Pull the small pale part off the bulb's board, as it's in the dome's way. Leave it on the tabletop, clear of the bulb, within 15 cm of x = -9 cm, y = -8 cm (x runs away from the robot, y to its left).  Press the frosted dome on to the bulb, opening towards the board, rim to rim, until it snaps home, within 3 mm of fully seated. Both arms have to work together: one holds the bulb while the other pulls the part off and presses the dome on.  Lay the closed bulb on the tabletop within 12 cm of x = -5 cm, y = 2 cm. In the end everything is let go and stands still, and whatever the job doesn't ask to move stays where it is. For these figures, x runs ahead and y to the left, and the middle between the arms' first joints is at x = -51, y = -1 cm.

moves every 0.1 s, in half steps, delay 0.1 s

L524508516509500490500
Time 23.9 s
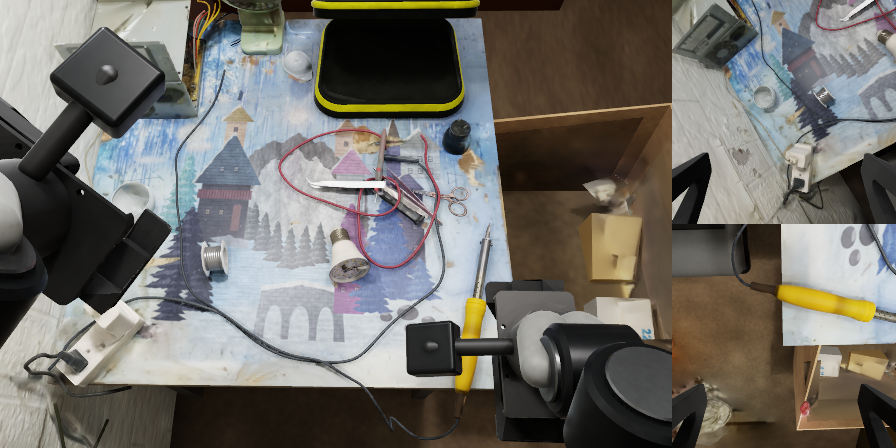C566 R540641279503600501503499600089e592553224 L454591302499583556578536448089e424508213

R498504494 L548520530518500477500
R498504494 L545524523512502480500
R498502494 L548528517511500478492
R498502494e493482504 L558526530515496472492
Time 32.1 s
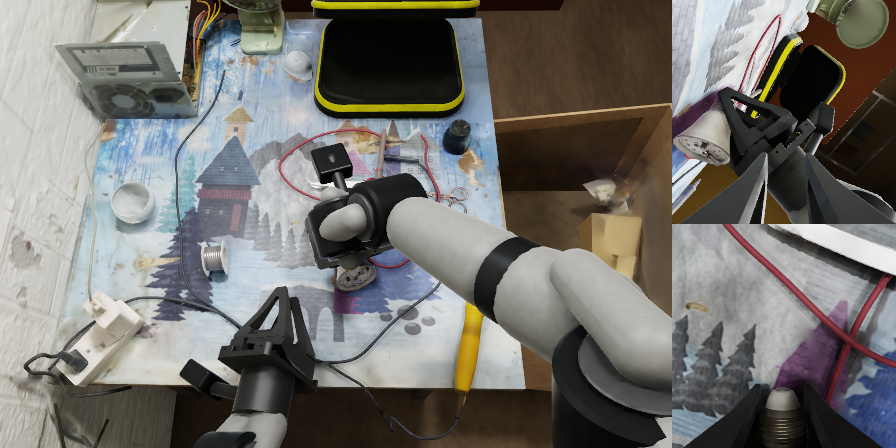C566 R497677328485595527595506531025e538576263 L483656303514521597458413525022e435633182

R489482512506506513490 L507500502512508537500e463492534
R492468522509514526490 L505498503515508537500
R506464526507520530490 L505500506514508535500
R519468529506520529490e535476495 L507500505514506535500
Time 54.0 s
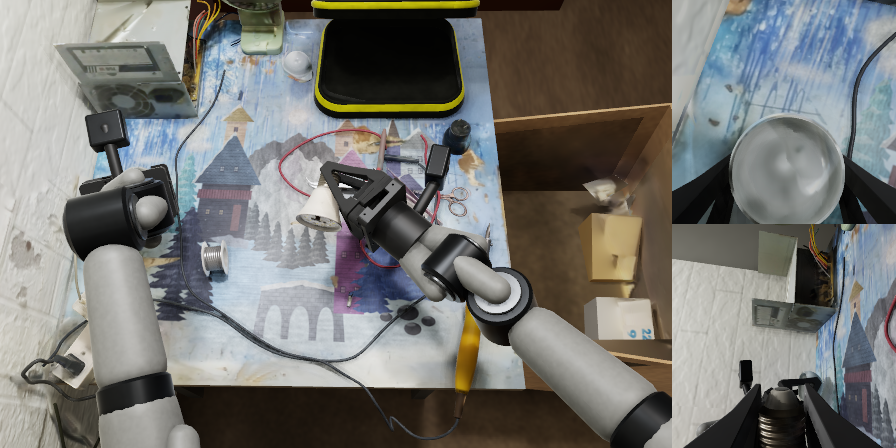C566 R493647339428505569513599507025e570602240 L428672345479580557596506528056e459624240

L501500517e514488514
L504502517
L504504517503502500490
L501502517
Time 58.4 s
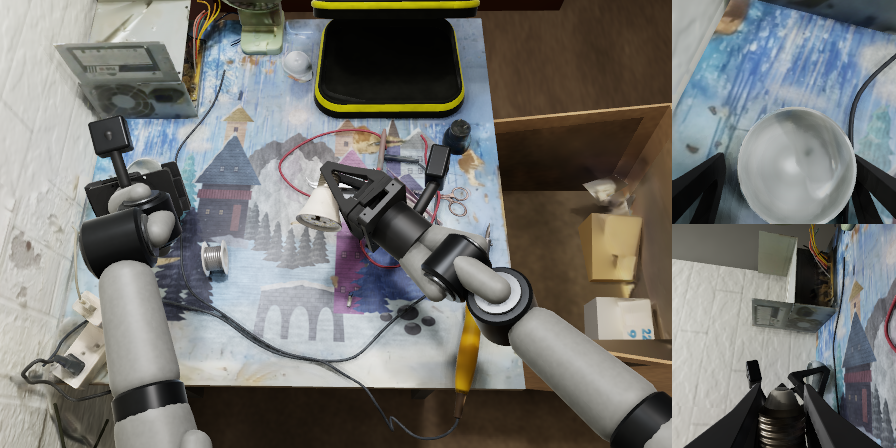C566 R493647339428505569513599507025e570602240 L428675350479571567595500530072e461624239

hold
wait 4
R498492491509488492490 L503500500500500500495
R496486483518476487490 L506496501500500500495
R499480480523470484490 L506496501
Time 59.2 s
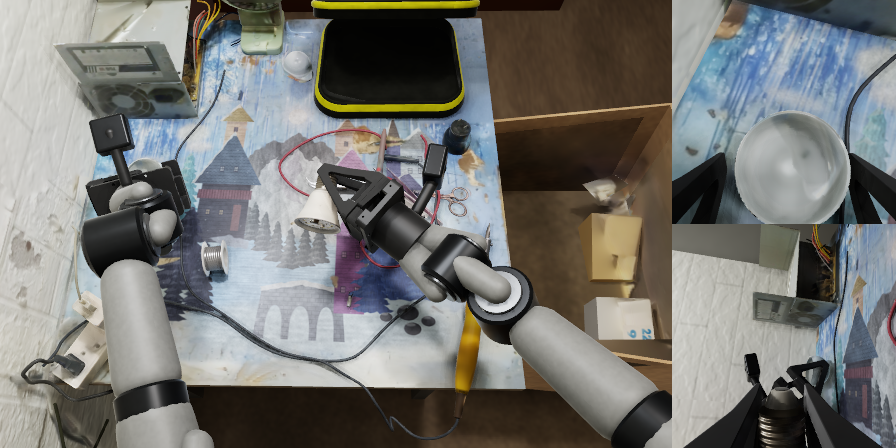C566 R492647338424504565515598511025e571601241 L428675350479571567595500530069e462624239

R503484482523472484490
R501484479523472484490 L500504497500500500460
R498484478521470485490 L500504497500500500460
R499484483521470485490 L500504497500500500460
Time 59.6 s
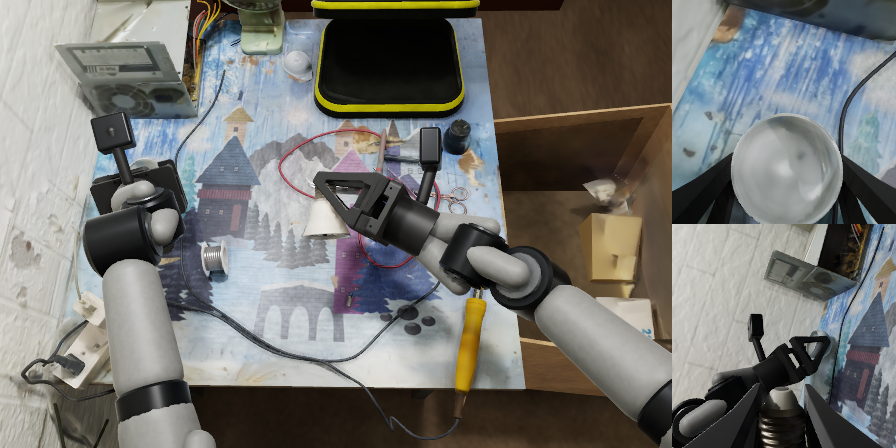C566 R491643333413504549521593529025e572596243 L429674350479571568596500530057e462624239

R498482488523472484490 L500504497499500498460
R492482491523470484490 L500504497499500498460
R490482491521470485490
R486480496523470486490
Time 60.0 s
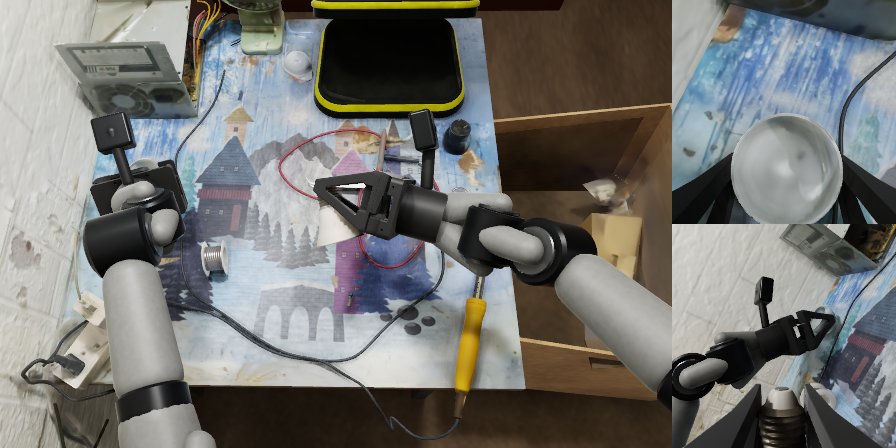C566 R491641331406509532524585548025e571591247 L429674350479570568596500530056e462624239

R483480496523468486490 Le510496502
R485484497519472489490 L515476493503508497490e511508485
R484486500517476489490 L535450489506516492490
R486490499514478491490 L533444486506516495490
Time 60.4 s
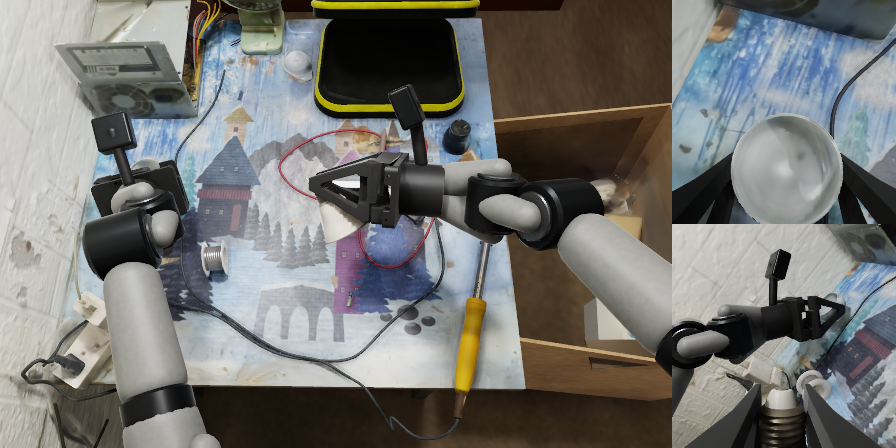C566 R490638330402515515521574564025e568586251 L431671349483570569596498526056e464625237

R484488500515476490490 L540462480508520494490
R484486503518474487490 L552474472508526491490
R487486503514480491490 L538492474504520492490
R484482503515478493490 L538494474505520491490e472522461
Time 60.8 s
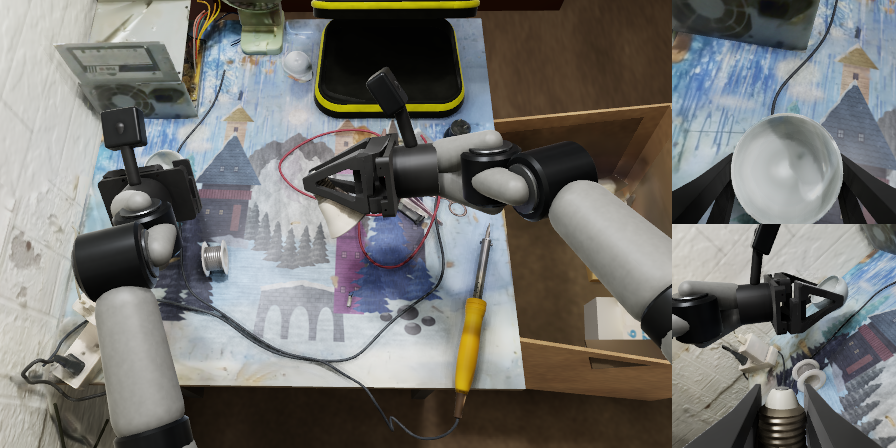C566 R488637330402522502516566574025e563583255 L441663346497566575599491512056e462630229

R485486504519474489490 L555486472511528488490e466524453
R487490503515482493490 L542490481508520491490
R483482504515480493490 L533498477506518492490
R487486503519474489490 L550490476510526487490
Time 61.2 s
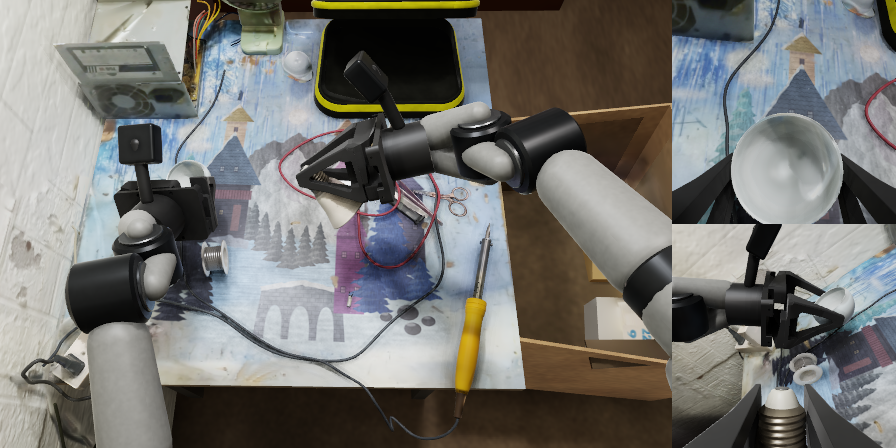C566 R486636331405529490509557581025e559579259 L450661341513562577599483497056e458634222

R488488502514482491490 L563486469512532483490
R487482503506494501490 L561492467510532481490
R496494501 L558490467512530480490
L557492468511530478490
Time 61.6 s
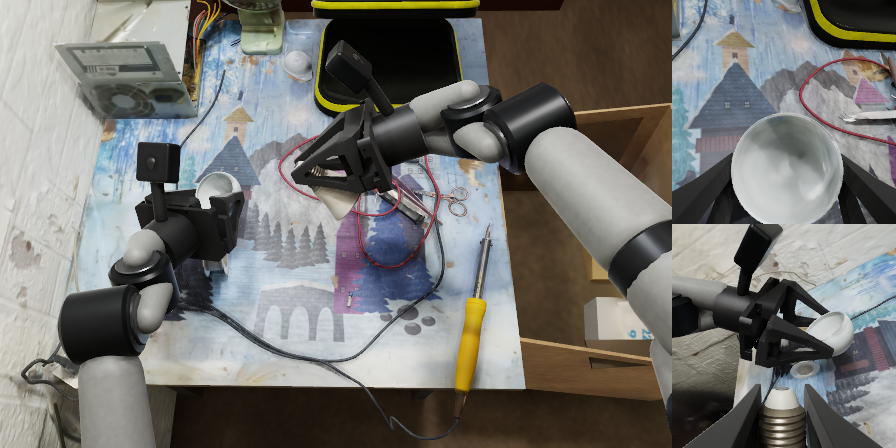C566 R485635331408535484505551586025e555577261 L461659336536553577593472476056e454636215

L557494468508530478490e465506474
R494496499 L554492468508530478490e465502480
R497496500 L550494469506530479490
L551496468505530478490
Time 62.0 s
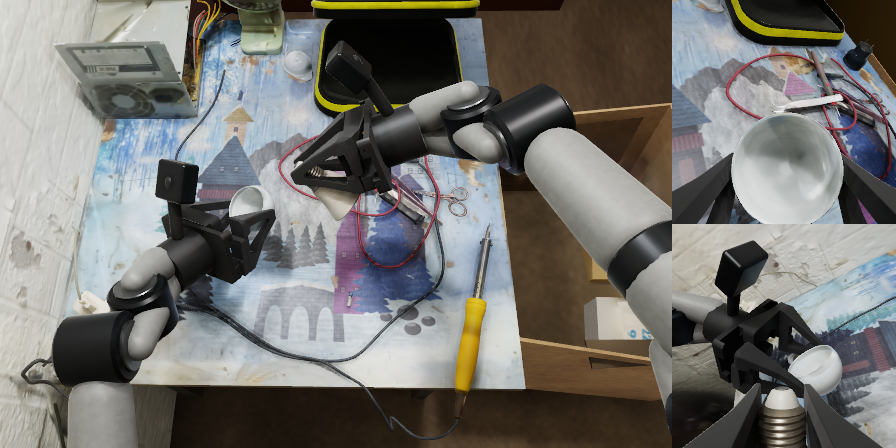C566 R485635331408535484504551586025e555577261 L473657330559541570580459456056e449637210

L548498470502528475490
L547500469500528474490
L544498469498528476490
L541496471498526476490
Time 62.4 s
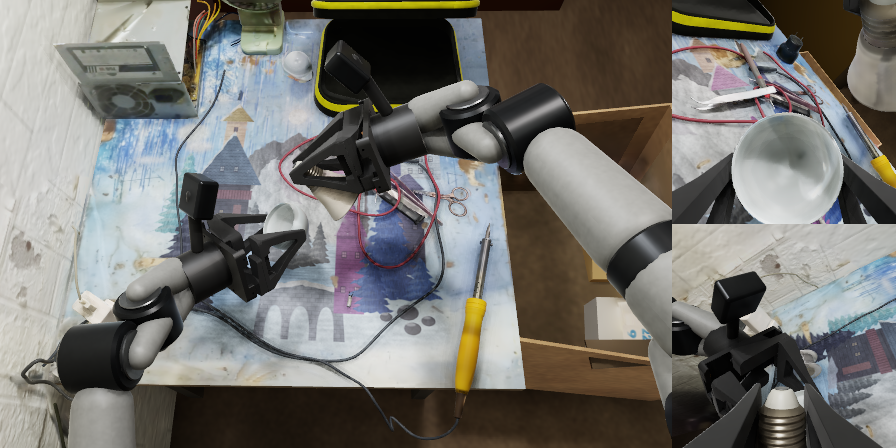C566 R485634331407534484504551586025e555577261 L484656323578527556561447441056e447637209

L538494474498526476490
L538492476497526474490e477494516
L521494488498516486490e480494514
L521494491498514488490
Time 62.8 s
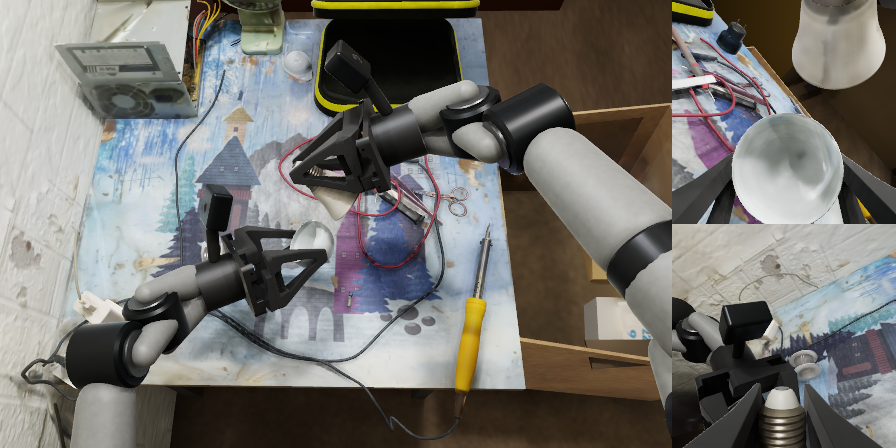C566 R485634331407534484504551586025e555577261 L492656317590513541539435435056e444636211

L522492489497516487490
L525490490496516485490
L513494494497510490490
L513492500499508493490
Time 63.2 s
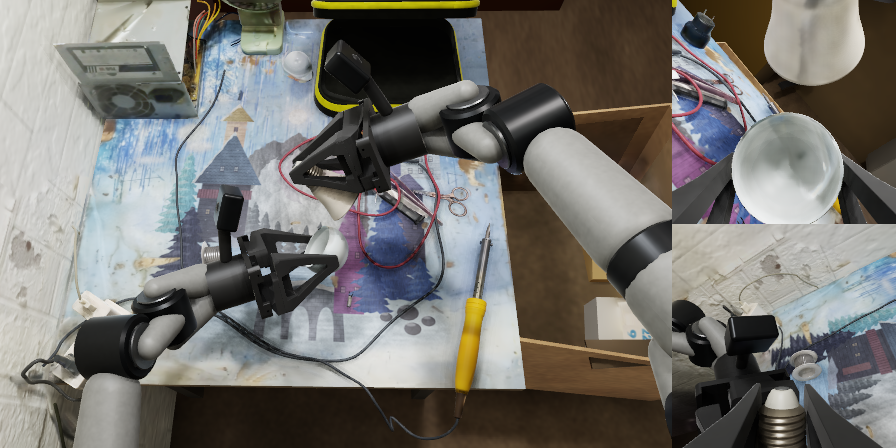C566 R485634331407534484504551586025e555577261 L495655315594506533528431433056e443636213

L513492503498508494490
L514488504498506494490
L512486505499506496490
L514488504498506494490
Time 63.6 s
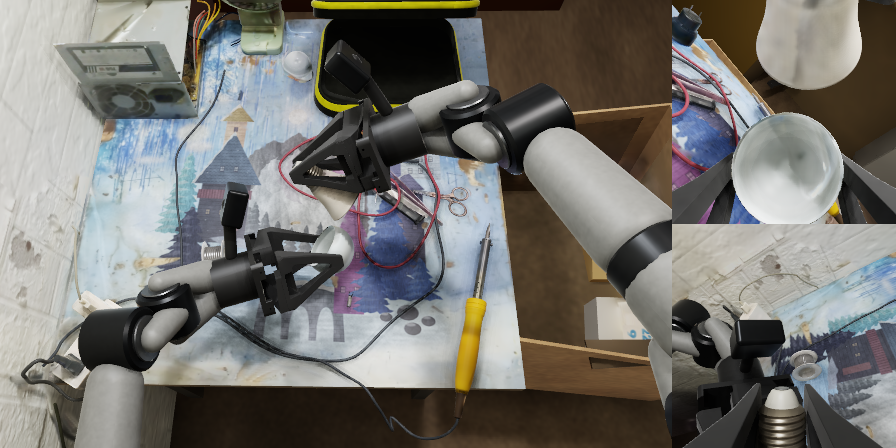C566 R485634331407534484504551586025e555577261 L497654315595504530523429433056e443635215

L511490504498506494490
L511490504498504494490
L510492502
L507492502
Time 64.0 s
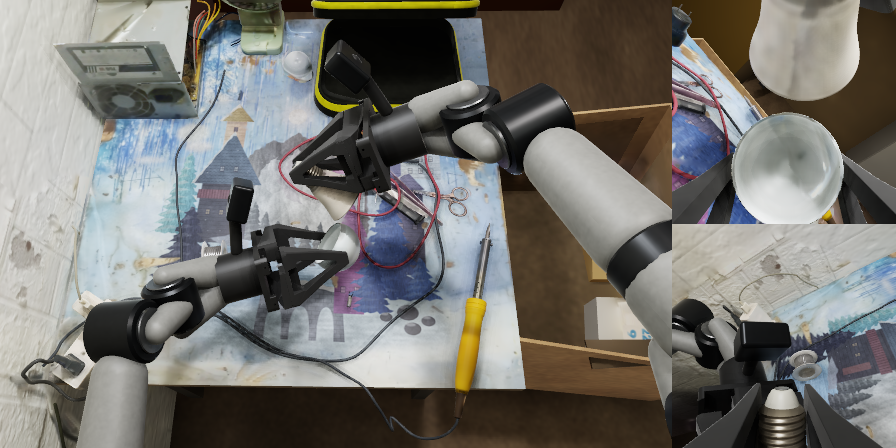C566 R485634331407534484504551586025e555577261 L499653315596501527520428434056e443635217

L504494502
L503496503
L503496503
L503494503
L503494500
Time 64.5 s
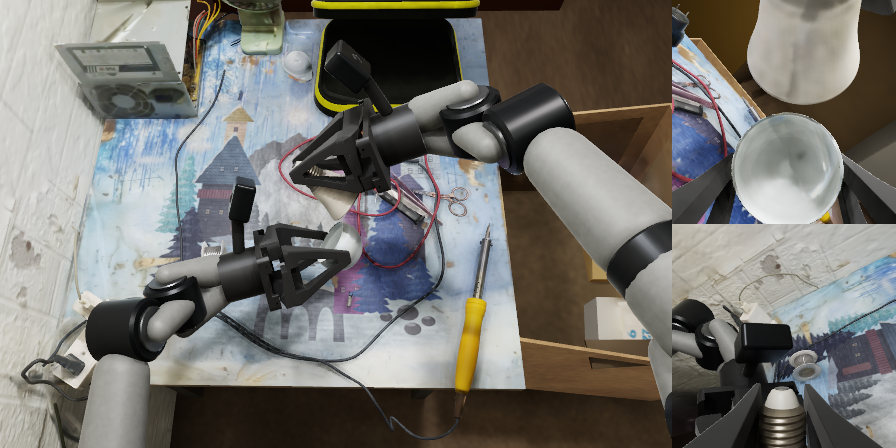C566 R485634331407534484504551586025e555577261 L499653316596501527519427434056e444635217

hold
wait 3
L510488509
L518478519501500502490
L522470526
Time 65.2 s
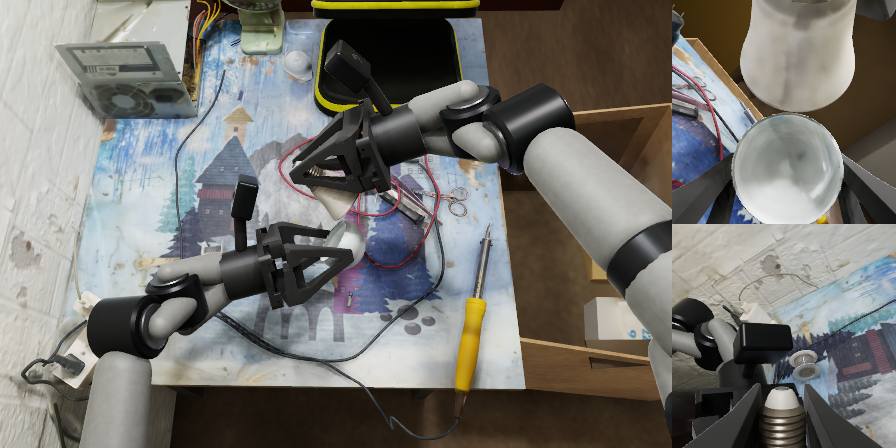C566 R485634331407534484504551586025e555577261 L501651316597500526518427434056e444634218

L517476527
L515486524
L514492520
L512492521
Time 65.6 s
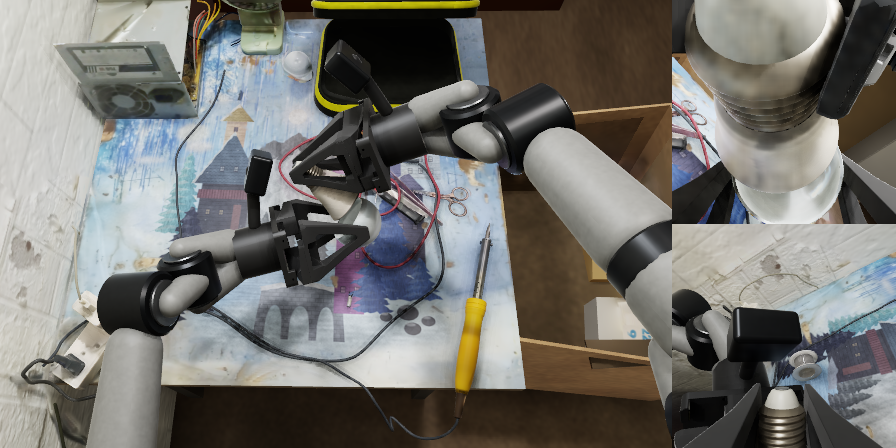C566 R485634331407534484504551586025e555577261 L505646321597499526517428433056e446633222

L512492521
L506494516
L502496509
L499498506
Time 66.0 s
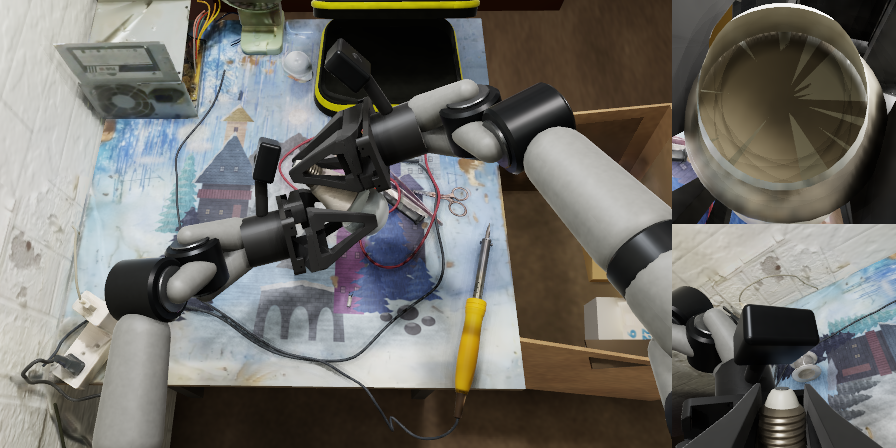C566 R485634331407534484504551586025e555577261 L507645323597500526518427434056e448632225

L499498506
L501498504
L500498503
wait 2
L498502501
hold
L494498502
L490496503
R502504499 L485492507
R504506499 L484486508
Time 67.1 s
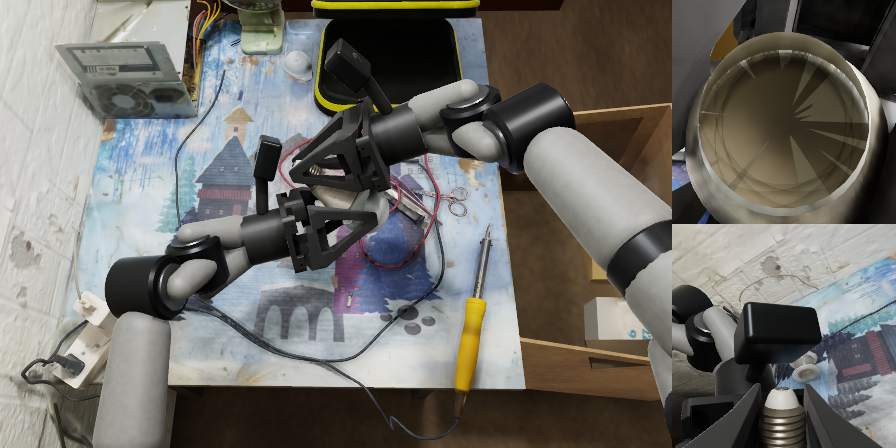C566 R485634331407534484504551586025e555577261 L507644324597501526518427434056e448632226

R507510499497502497490 L482482513503500500490
R512516498 L477480514506498501490
R518518500496504495490 L480478514506498498490
R523524499495504494490 L477474516506498498490
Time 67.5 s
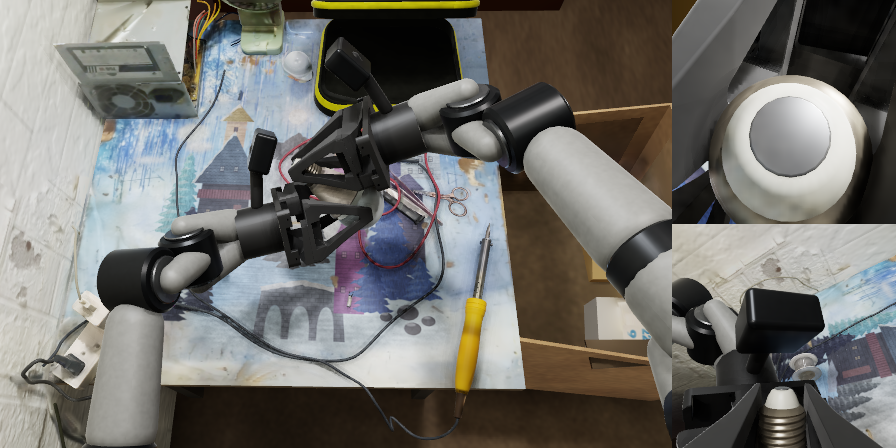C566 R484634331407533484503551586025e555577261 L505643325597502525519428434056e447631227

R530532498494504492490 L475470520509496498490
R535538495495504491490 L478468521509496498490
R543546493493506488490 L477464522512496498490
R550554492491506486490 L475460526512494498490
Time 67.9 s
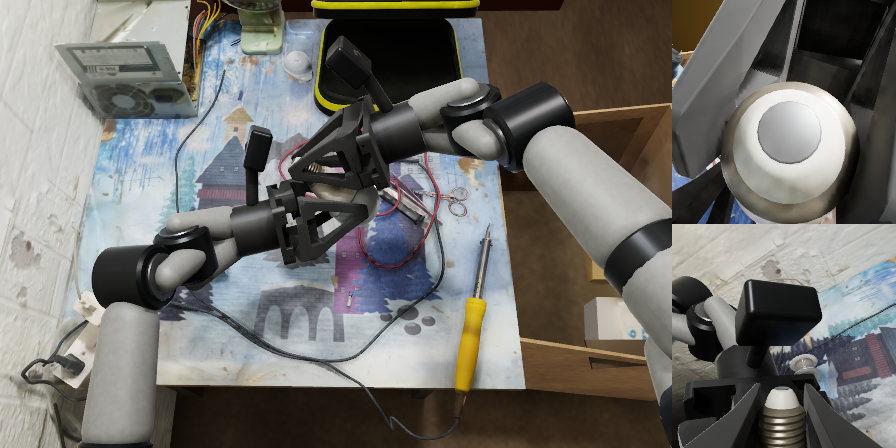C566 R484633332407533484503552586025e555577261 L504643325597502525519428433056e446631227

R550554492491506486490 L475462526512494498490
R549554493491506486490 L475462526512494498490
R539544494494506489490 L481468521509496498490
R532534494497504490490 L484474516509496498490
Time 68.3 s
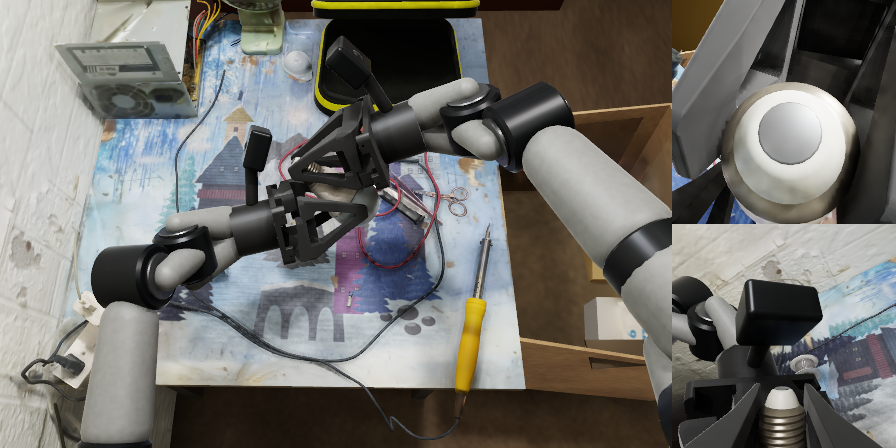C566 R484633332407532484503552585025e554577261 L504643325597503525519428433056e446631227

R526528494498502491490 L485478513506496498490
R522524495496502493490 L488482510506496498490
R517520496498502494490 L491484508
R515518496498502494490 L491486505503498497490
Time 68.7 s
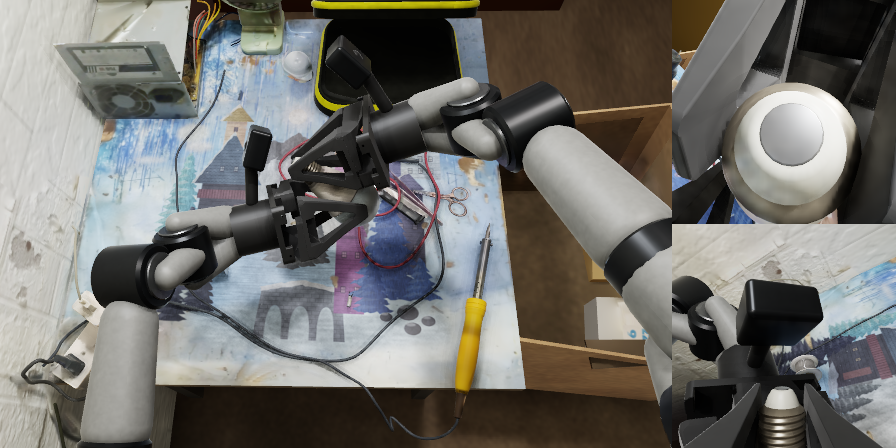C566 R484633332407532484503552586025e555577261 L504643325597502525519428433056e446631227

R513516497 L493488504e490498501
R510512497499502496490 L494490502
R509510498 L497492503
R506506501500500497490 L498494501502500499490
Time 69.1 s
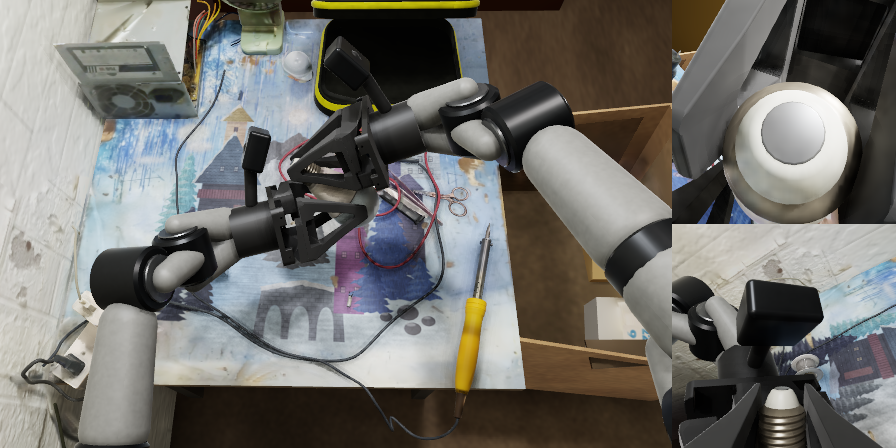C566 R484633331407533484503551586025e555577261 L504643325597502526519428433056e445631227

R506506501 L498494501
R506506501 L496494501
R506506501 L496494501
R506506501 L496494501
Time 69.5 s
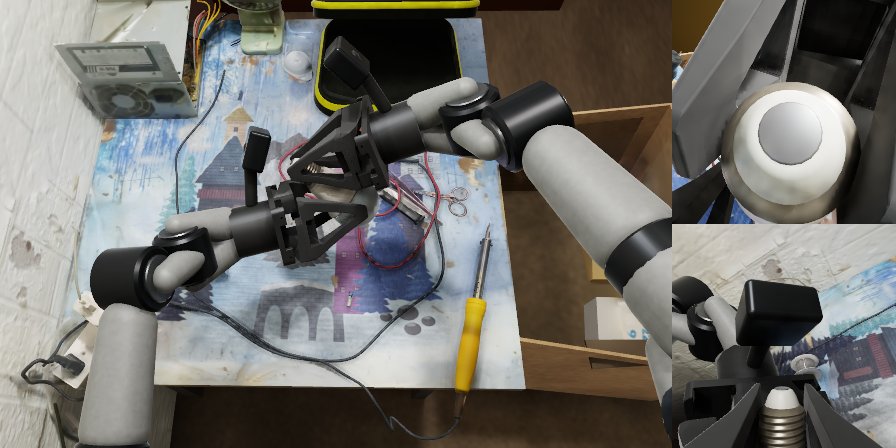C566 R484633331407533484503551586025e555577261 L504643325597502526519428433056e445631227

R506506501 L497494503
R507506499 L497494503
R506506501 L498494501
R506506501 L498494501
R506506501 L498496501
R506506501 L498496501
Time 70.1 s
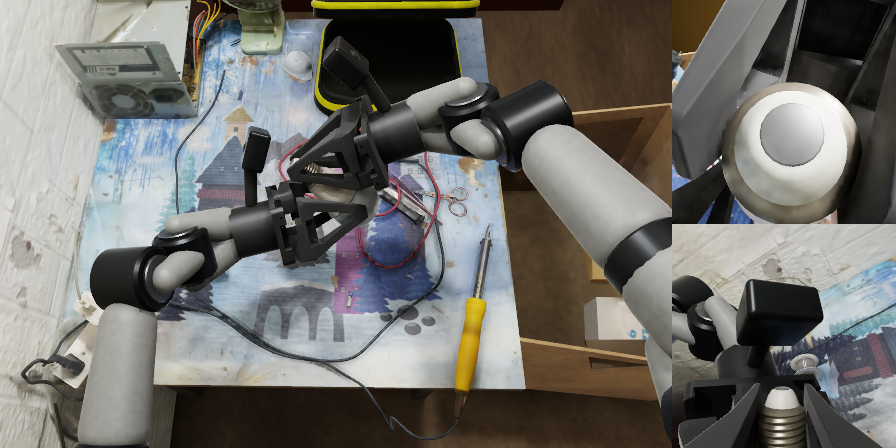C566 R484633331407533483503551586025e555577261 L504643325597502526519428434056e445631227

R506506501 L498496501502500499525
R506506501 L498496501502500499525
R506506501 L498496501502500499523
R497496500 L499508498498500501505
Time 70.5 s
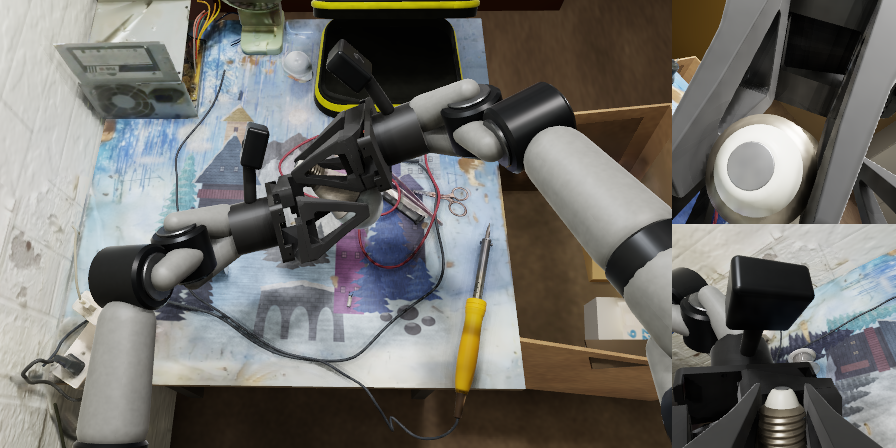C566 R485635331408535484504551586025e555577261 L504641326597500526518429432077e445631227

R493492501 L500512497
R496494501 L500510497
R496496501 L500508497
R497496500 L500508497
R497496500 L500504497
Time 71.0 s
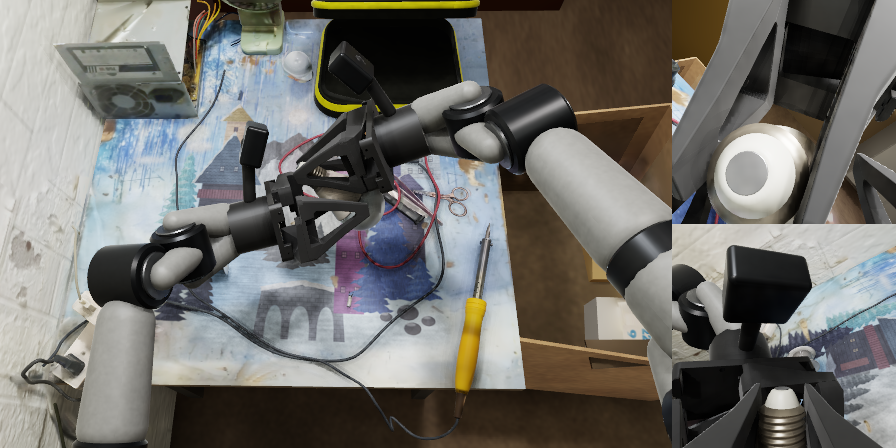C566 R486635331408535484504552586025e555577261 L504641326597500526519429432079e445631227

L484516477
L469528456500496500500
L470530460
L468518459497494500500
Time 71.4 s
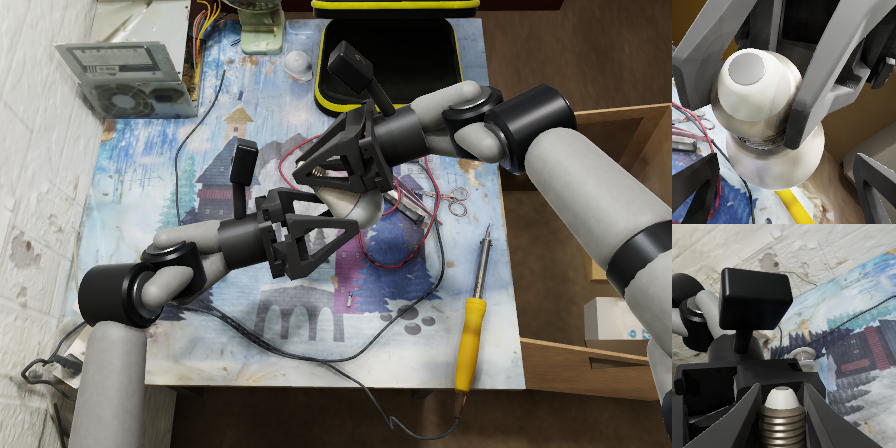C566 R485635331408534484504552585025e555577261 L500645321596501527520428433079e444633222

L462502454500490497500
L466498463502492499500
L470508460494490499500
L468494464497488500500
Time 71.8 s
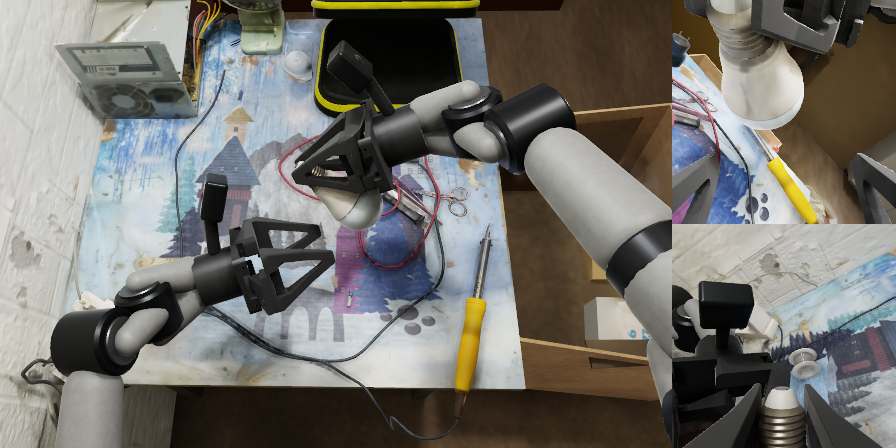C566 R485635331407534484504552585025e555577261 L494645313595500532522429434079e442636211

L466484466500486500500e492508444
L484498477497492500500e490502466
L486498480497494500500
L483490486500492500500
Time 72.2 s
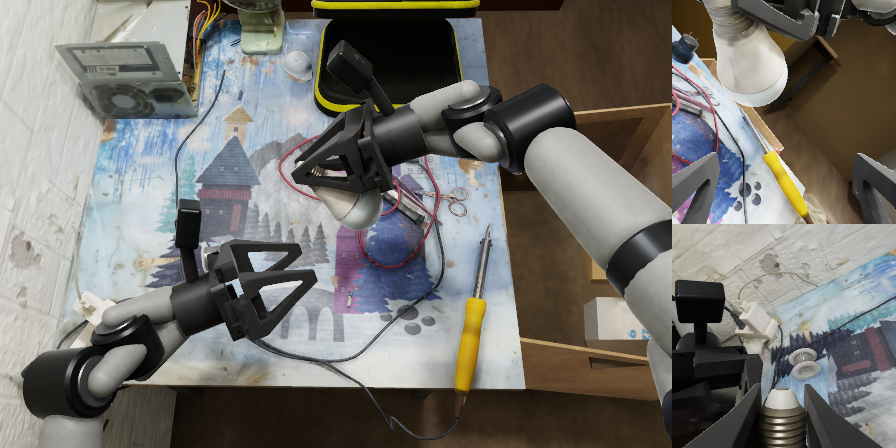C566 R485635331407534484504552585025e555577261 L489644308592500539527428436079e442637203

L483486483500492500500
L488492486
L490492488499496498500
L490490491499494498500
